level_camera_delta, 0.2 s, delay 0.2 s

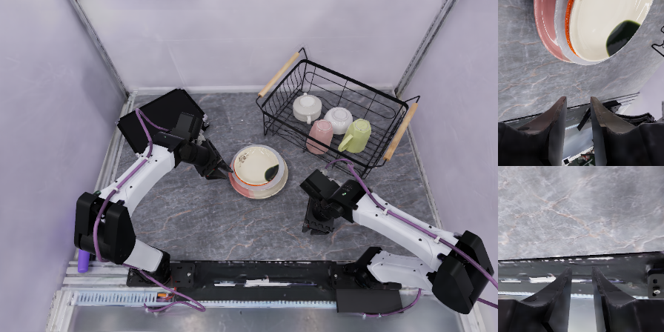R 150 869 273, -16 97 17, 95 20 -25, 21. L -96 808 434, 49 84 24, 72 -54 43, 21. Camera 969, -3 87 49, 100 3 0

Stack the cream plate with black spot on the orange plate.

R500500500500500500501 L489496494497500504501
